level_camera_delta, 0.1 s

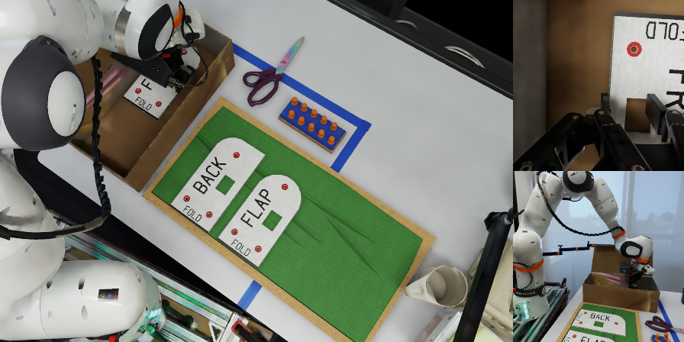R -259 1012 516, -10 98 -17, -85 0 52, 40. Camera 1051, -5 96 28, 100 5 0

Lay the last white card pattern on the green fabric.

R505500501501500499499
